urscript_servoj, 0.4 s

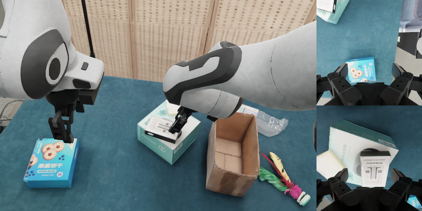R joints 12 10 12 -132 29 151 59, 511 5 156, 9 33 -94, -96 26 0, 85. L joints 0 -42 0 -153 1 113 44, 334 254 316, 3 1 -100, -100 -1 -3, 85. Camera -39 31 803, 69 5 -73, 10 -99 3
servoj([0.2011, 0.1681, 0.2172, -2.3041, 0.5039, 2.6348, 1.0373]) # right
rq_move(0) # right
servoj([0.0027, -0.7316, 0.0053, -2.6684, 0.0136, 1.9674, 0.7753]) # left
rq_move(0) # left

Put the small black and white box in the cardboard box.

servoj([0.2145, 0.2225, 0.2363, -2.3272, 0.5396, 2.7155, 1.0132]) # right
